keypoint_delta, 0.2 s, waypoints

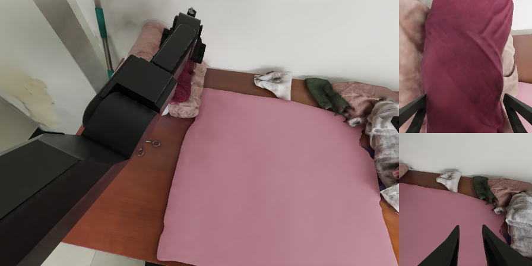R 454 321 220, -2 50 87, 100 -1 3, 29. L -63 409 567, -19 84 51, 95 29 -11, 97. Base. Camera 579, 0 86 51, 100 -1 0

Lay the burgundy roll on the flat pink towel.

R512503492499493505508498501 L498496497460493495537517487 B500500500
